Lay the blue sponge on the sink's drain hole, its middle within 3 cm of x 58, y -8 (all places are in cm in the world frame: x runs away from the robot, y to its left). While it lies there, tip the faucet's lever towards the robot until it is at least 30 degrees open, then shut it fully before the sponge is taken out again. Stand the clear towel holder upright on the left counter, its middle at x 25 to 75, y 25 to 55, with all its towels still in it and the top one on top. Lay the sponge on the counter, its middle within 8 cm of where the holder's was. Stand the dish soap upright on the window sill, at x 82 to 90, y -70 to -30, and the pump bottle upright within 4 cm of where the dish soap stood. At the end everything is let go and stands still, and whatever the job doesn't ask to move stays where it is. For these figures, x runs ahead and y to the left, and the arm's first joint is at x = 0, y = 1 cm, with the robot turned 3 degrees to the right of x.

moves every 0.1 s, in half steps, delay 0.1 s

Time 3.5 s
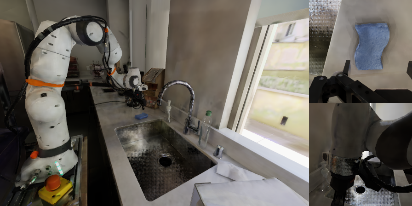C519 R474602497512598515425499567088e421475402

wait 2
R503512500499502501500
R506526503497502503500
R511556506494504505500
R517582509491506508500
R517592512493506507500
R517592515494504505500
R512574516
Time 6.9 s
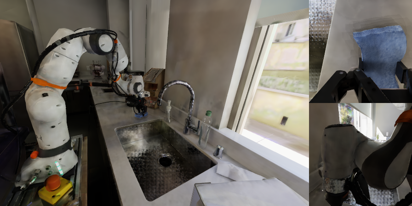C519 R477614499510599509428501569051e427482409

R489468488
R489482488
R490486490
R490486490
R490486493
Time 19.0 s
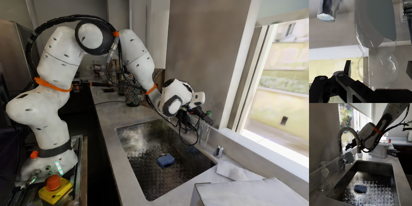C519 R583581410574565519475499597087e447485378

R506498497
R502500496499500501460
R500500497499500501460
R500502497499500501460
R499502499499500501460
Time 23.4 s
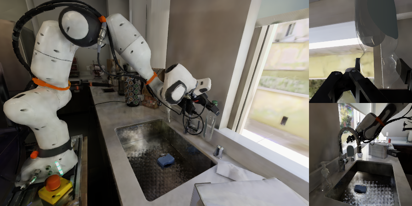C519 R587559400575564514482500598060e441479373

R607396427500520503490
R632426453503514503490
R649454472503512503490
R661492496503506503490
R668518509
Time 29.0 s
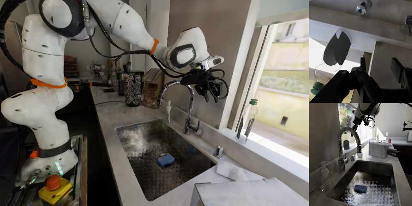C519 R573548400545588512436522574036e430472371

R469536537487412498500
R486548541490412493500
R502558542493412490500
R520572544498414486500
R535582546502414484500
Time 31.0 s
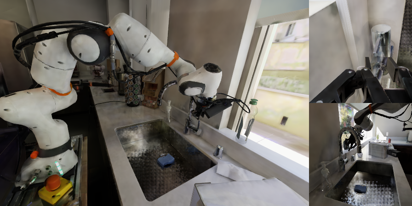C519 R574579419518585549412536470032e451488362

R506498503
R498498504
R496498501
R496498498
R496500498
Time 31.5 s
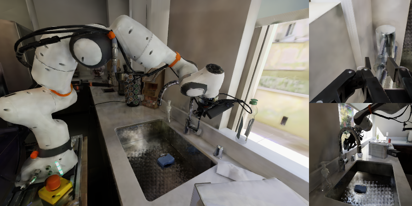C519 R575579419518584550412537470032e452490361

R494500497
R496500496
R497500497
R497500497
R497500497
R497500497
R496510501
R497518506
R497532511
R498546516
R504556519
R508560520
R511556517
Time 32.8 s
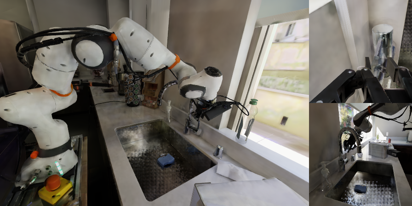C519 R573584422516585550412535468032e453491362

R512548516
R514534509
R513522505500502494500
R503516494500502494500
R492514488
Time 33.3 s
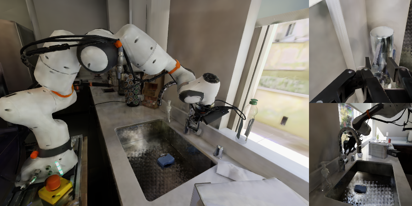C519 R574589423516585550412535469032e455493362

R477520481
R464522473
R454524472
R449526472
R451528477
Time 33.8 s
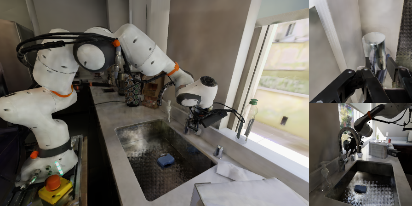C519 R570593419517585549412536468032e453492360

R455526482
R468518489
R476512495
R483504499
R487502501
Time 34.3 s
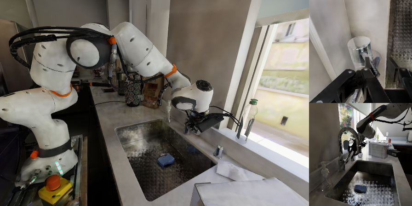C519 R566597417517586549412536468032e452490359

R489500502
R490500504
R491500503
R493498501
R496498501
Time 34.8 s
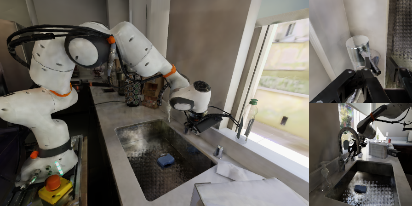C519 R565597417519585550412537469032e451489359

hold
hold
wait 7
R511492503
R518482508
R531474515
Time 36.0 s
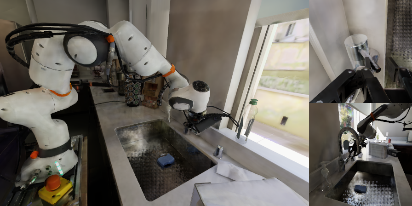C519 R564596417519585550413538469032e450488359

R540466522
R546470528
R550478530
R552490526
R553500521
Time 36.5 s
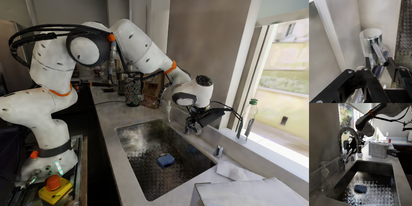C519 R569590421520584551413539469032e451489360

R552508517
R552512514497502506500
R548514513496502504500
R545514513
R536514510
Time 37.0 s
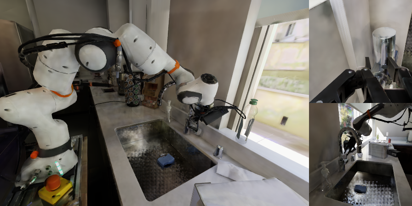C519 R575589424520584551413539469032e454492362

R530514505
R523514501
R520514501
R520514501
R520514501
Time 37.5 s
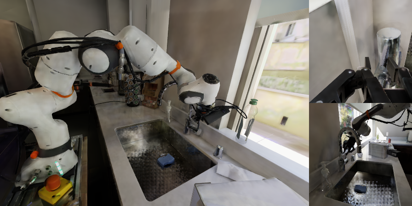C519 R576589424519584551413539469033e456494363

R518510502
R517506503
R517500503
R515496505
R515496505
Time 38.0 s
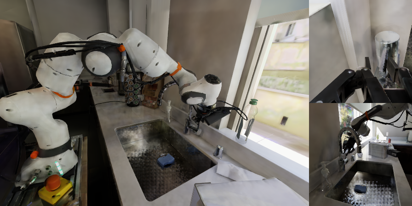C519 R577591424517586549412535468033e457496363

R515496505
R515496505
R515496505
R515496505
R515496505
R515496505
R515496505
R506494500502502496524
R496490496502502496524
R490464487502502496521
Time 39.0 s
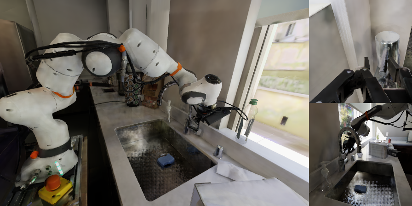C519 R577591424517586549412536469044e457495363

R484438477503502497512
R481400474501510499500
R475368474503518500500
R472336488504534504500
R467316500504548507500
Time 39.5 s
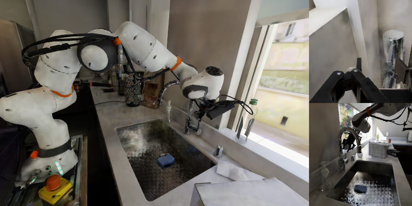C519 R580579421523585548411538475056e453491364

R463308507503558509500
R462310509503562509500
R460320510500566508500
R460328507500570508500
R460352519502572511500
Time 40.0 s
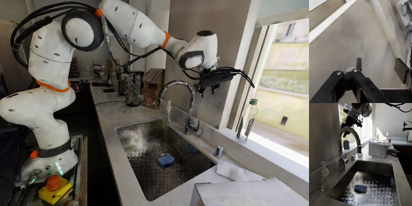C519 R580539426539584538408536515056e440479371

R458374531505574511500
R455412548508574512514
R450440561510574510514
R444476575512572510512
R439498584514570512500
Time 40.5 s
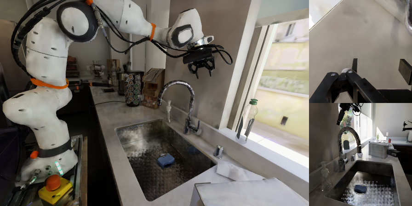C519 R574520439549584522424529558070e432474379

R432526591515568510500
R429542597515566508500
R426566602518564505500
R423586605517562503500
R421600599518558499500
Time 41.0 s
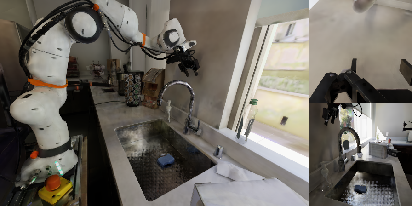C519 R564525460552584511451519585070e430474386

R418604594519556496500
R414606584519552491500
R413606574519550485500
R408608562518546481500
R405612554516544479500
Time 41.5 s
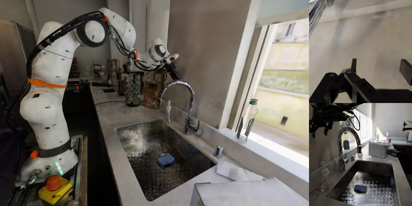C519 R548545483561579499489509599070e428477397

R398616541513542476500
R393622529511540473500
R388624512505538470500
R387624499502536470500
R399610486499530473500
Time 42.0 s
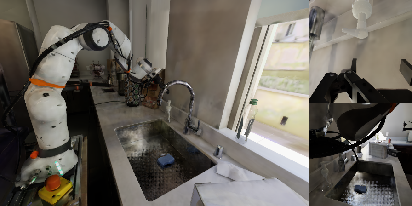C519 R529567495574566487516501599070e424480408

R412594476496524476500
R439568470496518481500
R457546466495512489500
R476526465496508496500
R486514464
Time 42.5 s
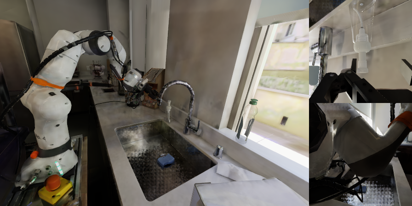C519 R518580496580556479527498596070e421484416

R491508464
R490506466
R488508467494500503500
R487506471
R488502476
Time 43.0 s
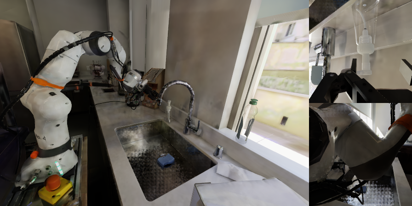C519 R518581494580555477529499596070e421484416

R492496483
R496494490
R499496496
hold
R501504504
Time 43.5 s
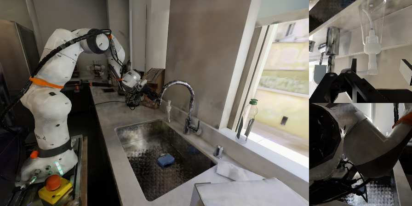C519 R517580491580555476529500596070e420483415

R501506507
R501504507
R501504507
R503504506
R503504506
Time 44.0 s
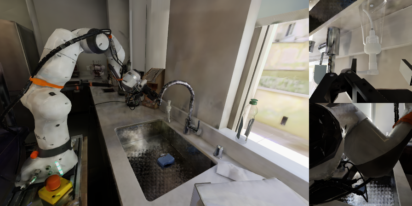C519 R516580491580555476528500596070e420483414

R503504506
R503504506
R516514502
R527524497
R557546488
R581562478
R594560477
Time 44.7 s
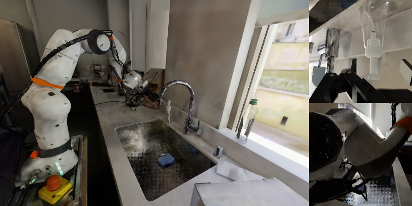C519 R521585489580556477527501596070e423484415

R595550482
R578532492
R561518500
R538506508
R522500512
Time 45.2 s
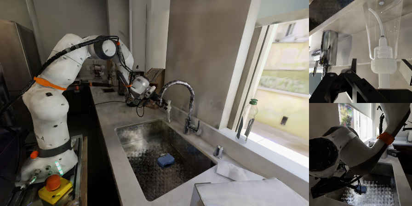C519 R534592484579556476528501596070e429489416

R512498513
R508496512
R507498507501500499460
R504500504500500500460
R501500501500500500460
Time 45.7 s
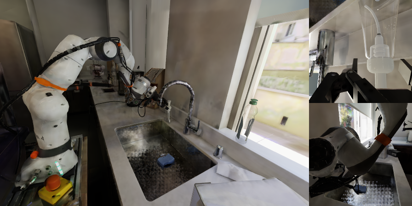C519 R536592486580556477528500596058e430491417

R499500501500500500460
R497500500500500500460
R496502498500500500460
R496504496500502500460
R496504496500502500460
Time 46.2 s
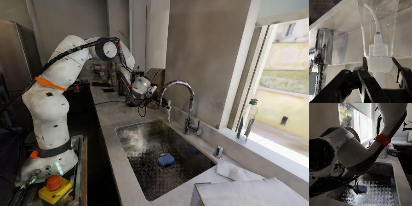C519 R536592486580556477527500596040e430491417

R496502496
R496502496
R496502496
R496502496
R496492496
R496480496
R496458496
R496436496
R497428497
R499426496
R497440494
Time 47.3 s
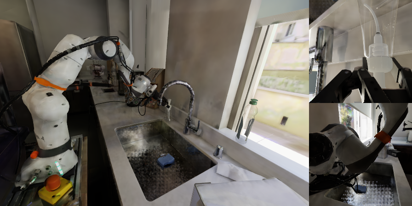C519 R536587487580556477528499596040e429490417

R496454493
R495466491
R495472491
R495472491
R495472491
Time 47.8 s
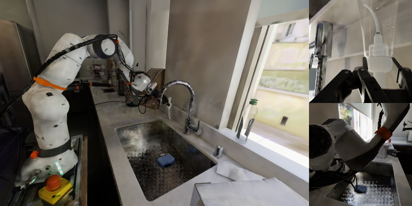C519 R537585487580556477528499596040e428488416

R493474493
R495480494
R495490494
R497500494
R499504496
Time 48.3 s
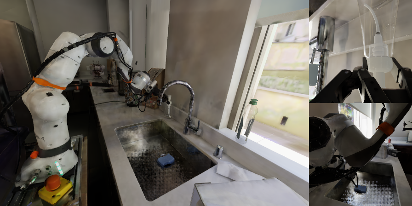C519 R536581486580555477528500596040e427487414

R501506499
R503504500
R504502502
R504502502
R503502503
R503500503
